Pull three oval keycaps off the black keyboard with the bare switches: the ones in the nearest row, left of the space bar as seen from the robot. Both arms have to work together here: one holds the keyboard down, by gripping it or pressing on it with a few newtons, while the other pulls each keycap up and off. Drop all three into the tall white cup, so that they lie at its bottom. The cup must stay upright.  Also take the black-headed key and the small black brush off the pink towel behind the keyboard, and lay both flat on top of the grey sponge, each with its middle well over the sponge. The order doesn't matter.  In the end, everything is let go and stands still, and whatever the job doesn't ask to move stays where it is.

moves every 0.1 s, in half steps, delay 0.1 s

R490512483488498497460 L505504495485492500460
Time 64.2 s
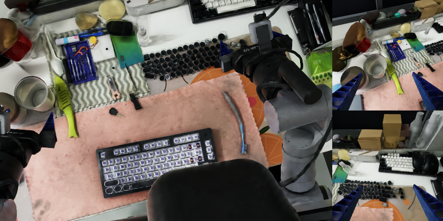C581 R544729333473558577594500533104e574724231 L417731285508558581600498491104e418703167

R482522466477496492460 L509510490471484500460
R476522460476492489460e529488545 L519504493470484502460
R476522460476492489462e540484549 L519508491468482502460
R478526459475490487475 L524510488469484500467
R474526458476488489490 L524510488469484500483
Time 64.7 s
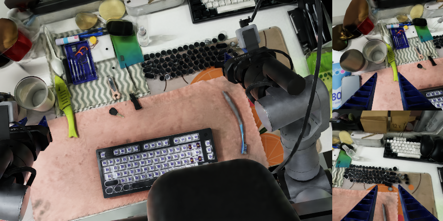C581 R540736323475574562593500537039e579722239 L420734281497578563600497509038e410703181

R474526458476488489500e529478543 L525514484469482498495
R475528456476488489500e575456565 L528514483470482496500e461470587
R479530455479484486500 L529518479471480494500e463464579
R478532452480484484500 L525520478468480495500
R473532449479484486500e532454557 L532524476469478493500
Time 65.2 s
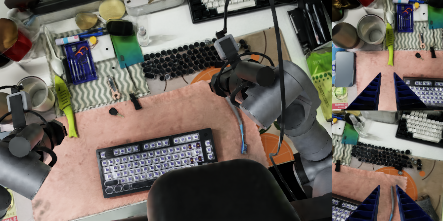C581 R532744310477589539587501549034e588714253 L428740274492594533595497530027e401698204

R477532450481482486500e517460550 L532524476473478493500e473448561
R475534447483480487500 L533526472473478493500
R471536446483478487500 L535526470475476491500
R479524463490486493500e499480527 L524518482485486494500e493480525
R482522466495486495500e505482520 L526520480487484494500e496486515
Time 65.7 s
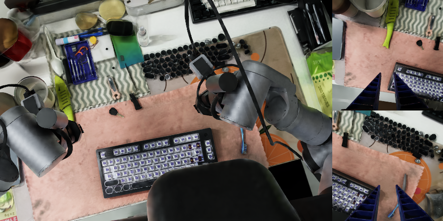C581 R525752297482596522579501561034e589707262 L437746267496599511587499549027e399692216

R480528453496480493500 L533526470484476491500
R478524459495484495500 L532522476488484492500
R479522463499486498500e503488513 L532524474493482496500e499498504
R478526459500482500500e508482517 L543532464495474496500e499498502
R481526457498480499500 L541530464494478498500
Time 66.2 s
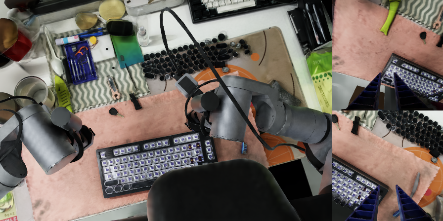C581 R520759286482597517569500573034e589705265 L446752260499600501575500566027e399693218

R480524459498482499500 L545530465498480499500
R476526458500482500500e495492511 L548534461500476500500e507512498
R477528454500482500500e496488515 L549534458499476498500e504506501
R482526460501480498500 L544532460500478500500
R478526459500480500500 L551534460500478500500
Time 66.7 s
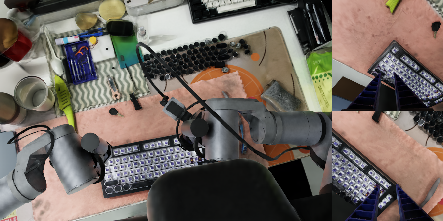C581 R515765277480597514558501582034e589704266 L456760252500600501559500580027e401696218

R478524461500482500500 L549534458498480499500
R489516472500488500500e490494512 L531522471498486499500e503500511
R490514476500490500500e493488517 L525516476499490498500e495488519
R491512481501490498500 L521516483500490500500
R491512481500490500500 L524516480498490499500
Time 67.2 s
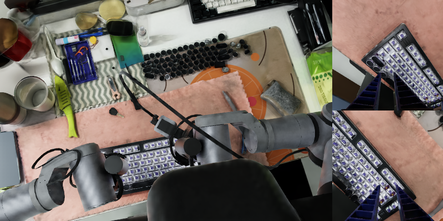C581 R511769269478597511547500588034e586704268 L466766245500600501546499589027e405700218

R492510485500492500500 L519514483498492499500e504500514
R493508488 L514512485500492500500e499490520
R494508490500496500500e493492510 L508508492
R498506491500496500500e496488513 L508506492500498500500
R502504494501496498500 L510506494500496500500
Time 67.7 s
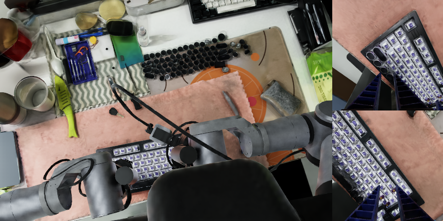C581 R509771266477597510542501591034e584704268 L470769241500600500540499592027e406701221

R498504493 L508506494e499490520
R495504495500496500500 L506506493500496500500e495484526
R497504495 L501506496
R499504496 L504504495499498502500
L502502499
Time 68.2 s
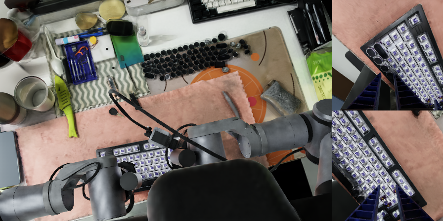C581 R508772264478597509540500592034e583704269 L472771240500600500537500593027e407700223

Re498492508 Le497494510
Re498492508 Le496492507
hold
hold
hold
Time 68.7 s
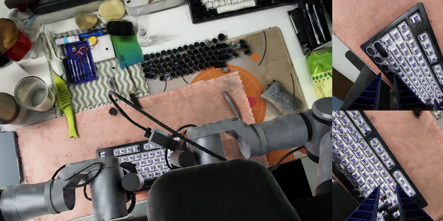C581 R508772264477597509539500592034e583703270 L472771240500600500537500593027e407700224

R500502500 L496502499
R499504498 L495504496500498500500
R497504497 L493506494
R496504499 L494508492e489484503
R496504499 L495506495e489482509
R497506497 L496506499
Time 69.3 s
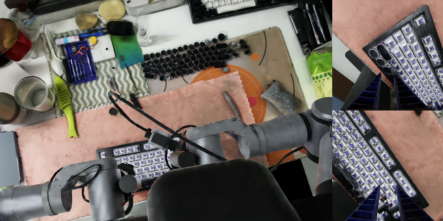C581 R508773264478597509540500592034e583703270 L470772239500600500536500593027e405699224

R495508495 L500510500
R495508495 L500510500
R495506495e495496505 L501510496
R495506495e494496507 L503510497
R496504499 L503508497
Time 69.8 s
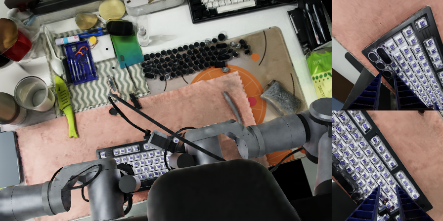C581 R507775263478597509540500592034e582704270 L470774239499600500536500593027e405698224

R498504499 L504508499e498494508
R496504501 L504510499e500494508
R496504499 L500506500
R498504499
R498506499
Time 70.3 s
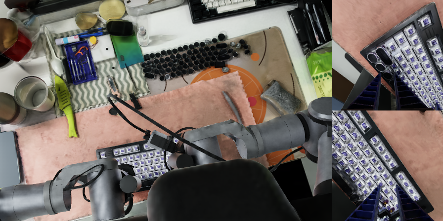C581 R507776263478597509540500592034e582703270 L470776239500600500536500593027e405698225

R500500500
hold
R500498500
hold
R500502500 L499502502500500500474
R500504500 L500502500500500500474
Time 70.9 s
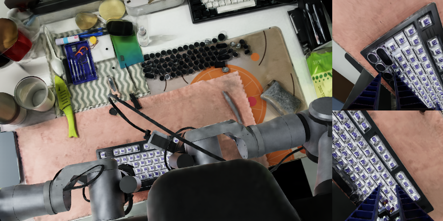C581 R508776263478597509540500592033e582703270 L470776239500600500536500593017e405697225

R499504498 L500502500500500500485
R499504498 L500502500500500500485
R500504500 L500502500500500500485
hold
R499504498 L500494500
R499504498 L500488500
L498472501
L495458505
L484448520503500505490
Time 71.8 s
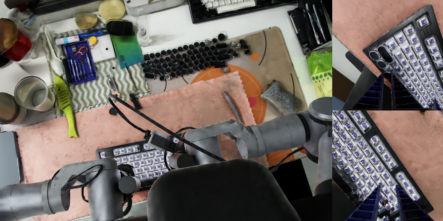C581 R508776263478597509539500592033e582703270 L470771238500600499536501593017e404695227

L474444532504502507490
L476450533505502505490e487454534
L471454536505502505490e485448531
L465454542504502507490
L468460541504502507490
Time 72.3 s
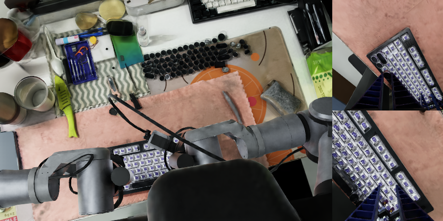C581 R508776263478597509539500592033e582703270 L463760245494600501537501593017e401686232

L465466544505502505490
L457468548504502507490e483444510
L460472545504500507490e487446511
L460478547504500507490
L455484550504500507490
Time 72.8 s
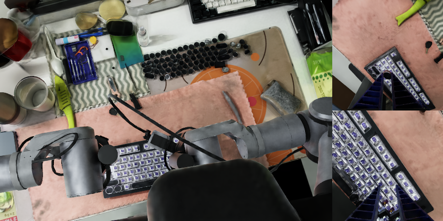C581 R508776263478597509539500592033e582703270 L452751257487599505538501592017e398674235

L459486549505500505490
L458490546505500505490
L455494552504502507490
L457496548502500507490
L457498548502500507490
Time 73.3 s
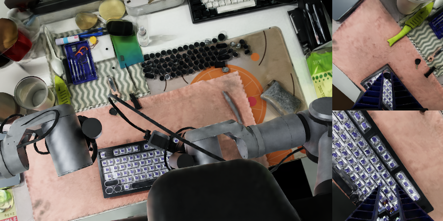C581 R508776263478597509539500592033e582703270 L441749269481598508540500592017e396669234

L453500551504500507490
L456500546504500507490
L456500546502500507490
L455500550502500507490
L458500546505500505490
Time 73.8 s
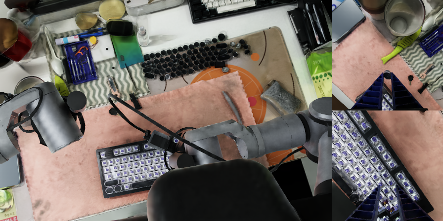C581 R508776263478597509539500592033e582703270 L430749281475596511540500592017e396667234

L460504547505502505490
L453506549502502507490
L459506545502500507490
L466506538502500507490
L474508532503502505490
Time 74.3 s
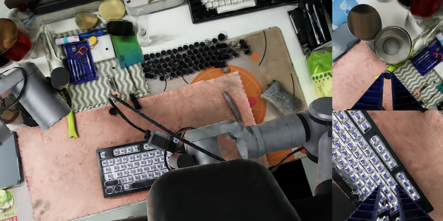C581 R508776263478597509539500592033e582703270 L418750293469594514541500591017e397667236

L480506528503500505490
L484506520
L492504512
L493504510
L495504511
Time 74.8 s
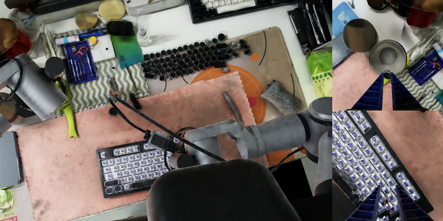C581 R508776263478597509539500592033e582703270 L413751299466593515541500591017e398668238

L493504510
L495504509
L498504508
L498504508
L498504508
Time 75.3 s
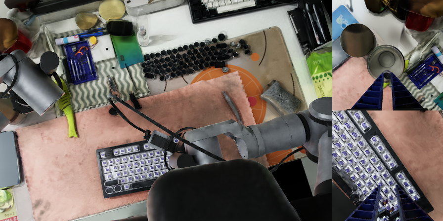C581 R508776263478597509539500592033e582703270 L410752301466593515541500591017e399668238

L498502508
L501502504
L504502501
L506502500
L506502500
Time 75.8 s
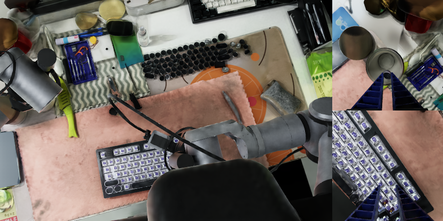C581 R508776263478597509539500592033e582703270 L409752302466593515541500591017e399668239

L506502500
L504502499
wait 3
L502484501500502500514
L502466501500502500511
L495470503501500502508
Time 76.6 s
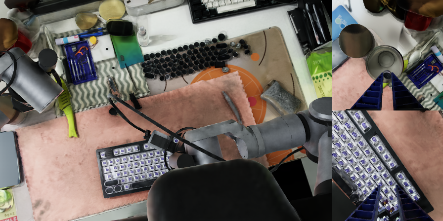C581 R508776263478597509539500592033e582703270 L411750301467593515542500591022e399668239

L495488503
hold
hold
hold
hold
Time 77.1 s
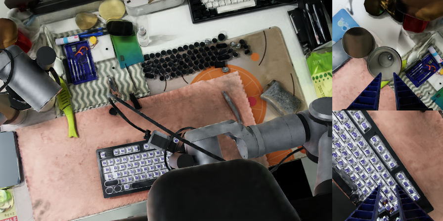C581 R508776263478597509539500592033e582703270 L411748302466593516542500591026e398667239

hold
hold
L506508493e501502498
L525528476498504499500e501510498
L556556449495508496500e501522496
L587578418492512492500e502532492
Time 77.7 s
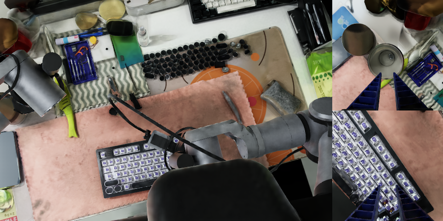C581 R508776263478597509539500592033e582703270 L415753297466593516543501590026e399669238

L610586387489516487500e503538490
L628584361488516482500e503540488
L638572341486516477500e506542487
L638552331485514473500e504542485
L629530334483508470500e505538483
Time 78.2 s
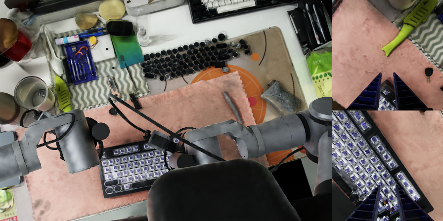C581 R508776263478597509539500592033e582703270 L446772262483598510553501585026e399678235

L613510349483506472500e504532485
L585496382486504477500e504524487
L554494426490502485500e501514490
L523496469496502493500e499506496
L508498492
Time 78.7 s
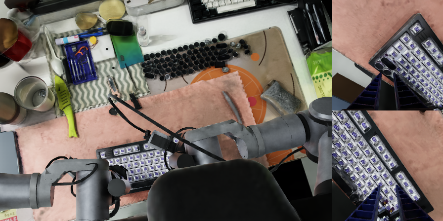C581 R508776263478597509539500592033e582703270 L465772238500600500555500583026e400683232

L502500499
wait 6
L500504500
L500508500
L500512500
L502508499
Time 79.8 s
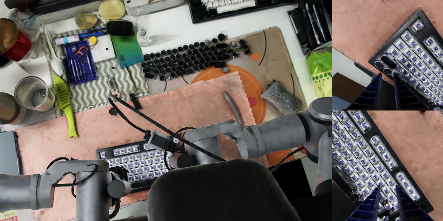C581 R508776263478597509539500592033e582703270 L464773238500600500555500583026e400684232

L504508499
L504510499
L502508499
L502508499
L502508501
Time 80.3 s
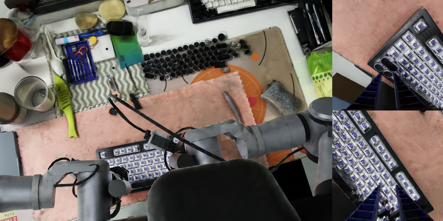C581 R508776263478597509539500592033e582703270 L465775237500600500555500583026e400685232

L502506499
hold
L504500499
hold
hold
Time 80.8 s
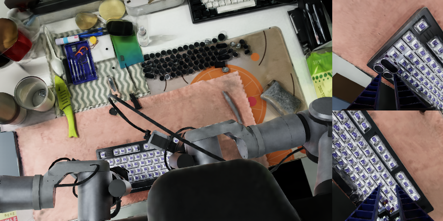C581 R508776263478597509539500592033e582703270 L465776237500600500555500583026e401685232

hold
hold
hold
L500502500500500500474
L500502500500500500474
L500502500500500500484
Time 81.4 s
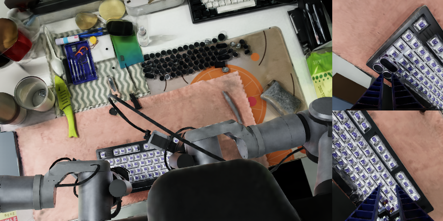C581 R508776263478597509539500592033e582703270 L465776237500600500556500583017e401685232

L500502500500500500484
L500494500500500500484
L500488500
L498472501
L495458505
L476438527505498505490
L460422547507496510490
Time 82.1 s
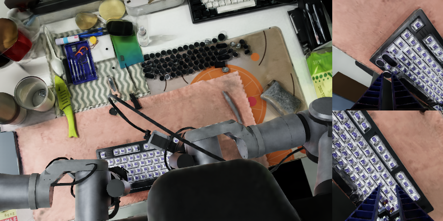C581 R508776263478597509539500592033e582703270 L464770238499600499555501583017e399681233

L450422561509496511490
L444430566509496511490
L445450564507496510490
L450466559508496508490
L454472554506496508490
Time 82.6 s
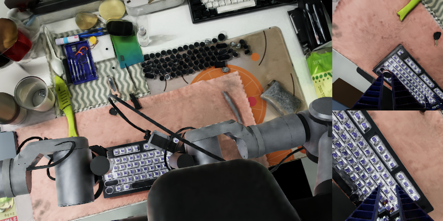C581 R508776263478597509539500592033e582703270 L449753253489599505552501585017e395665233

L452478553506496508490
L449484556506496508490
L450488553505496505490
L452492555507494506490
L449496556506494508490
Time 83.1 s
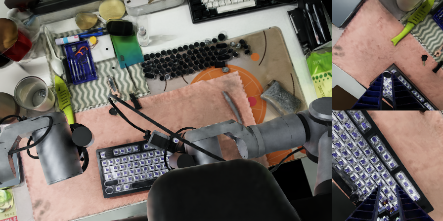C581 R508776263478597509539500592033e582703270 L437749266483598509549501587017e394659231

L450498554506496508490
L448498554506496508490
L448498554504496507490
L448498554504496507490
L452502555506496508490
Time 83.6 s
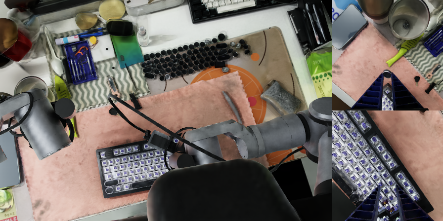C581 R508776263478597509539500592033e582703270 L425749278476596512547501588018e394659231

L452504555506496508490
L459506545504496507490
L464506540504496507490
L470506533505498505490
L474504526505498505490
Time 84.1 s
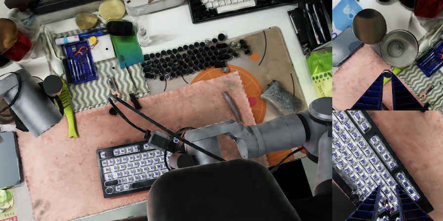C581 R508776263478597509539500592033e582703270 L413751291468594515544500590018e395660234

L480504521
L490502512
L491500510
L490502512
L490502512
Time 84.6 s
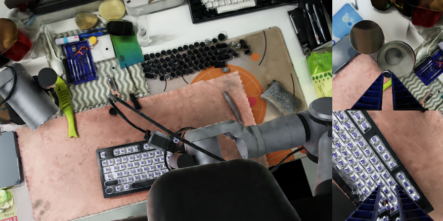C581 R508776263478597509539500592033e582703270 L410751294467593516543500590018e396661235

L495502511
L495502509
L495502509
L493502509
L496502507
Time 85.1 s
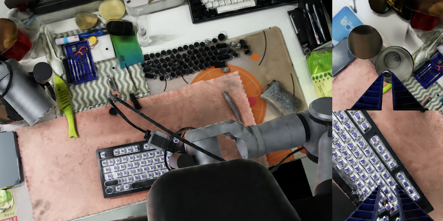C581 R508776263478597509539500592033e582703270 L407752297467593516543500590018e396661236

L496500505
hold
hold
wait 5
L502482501499500502514
L500466500499500502513
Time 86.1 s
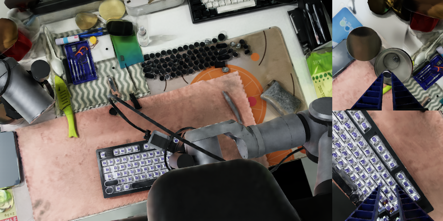C581 R508776263478597509539500592033e582703270 L407751297466593515544501590019e396661236

L499474502502500501510
L496490499
hold
hold
hold
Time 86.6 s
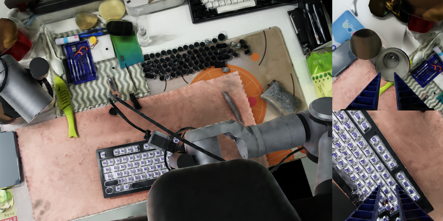C581 R508776263478597509539500592033e582703270 L408748297466593516544500590029e396659236

hold
hold
hold
L509512490498504499500e502504501
L537540465492520500500e501516502
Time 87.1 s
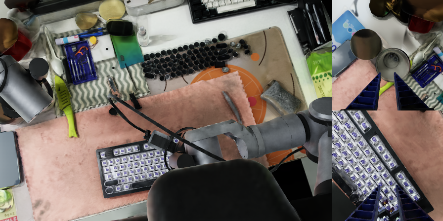C581 R508776263478597509539500592033e582703270 L408748297466593516544500590029e396660235

L575574423482538499500e503530503
L614596382474554495500e505542504
L637596349470564488500e506548500
L651582322470566479500e505550495
L651558314473562472500e507548491
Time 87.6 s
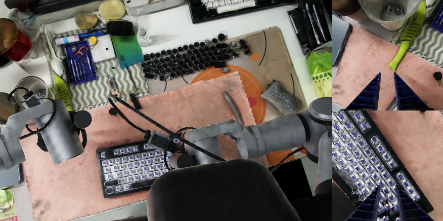C581 R508776263478597509539500592033e582703270 L436769267480597511581510558029e397669235

L639530321475554470500e507544491
L609508354480540474500e506536493
L570498405486524482500e504522495
L527498462494510492500e502510499
L507500491
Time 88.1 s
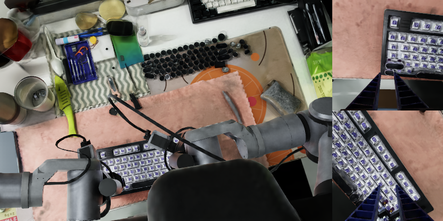C581 R508776263478597509539500592033e582703270 L459772237500600500595500530029e398677233

hold
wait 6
L502504501
L502508501
L504508501
L502508501
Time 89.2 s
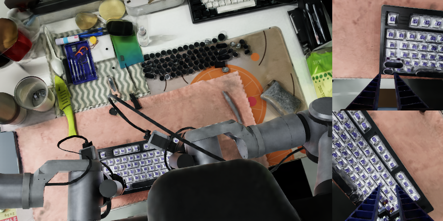C581 R508776263478597509539500592033e582703270 L459773236500600500595500530029e398677233

L502510501
L502508501
L502508501
L502510501
L502506499
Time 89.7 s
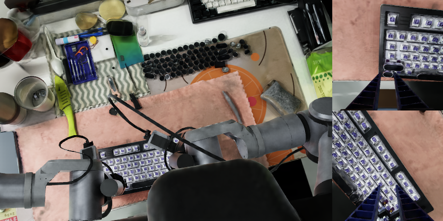C581 R508776263478597509539500592033e582703270 L459776237500600500595500530029e399678233

hold
hold
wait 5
L498502499500500500472
L498504499500500500472
L500502500500500500482
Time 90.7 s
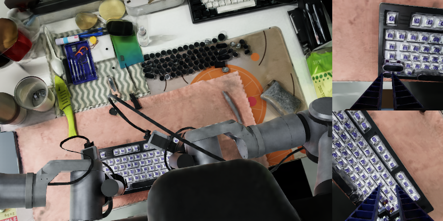C581 R508776263478597509539500592033e582703270 L459776237500600500595500530019e399678233

L500502500500500500482
L500496500500500500482
L500488500
L498472501
L497458503
L486448521505496504490
L475444537509492505490
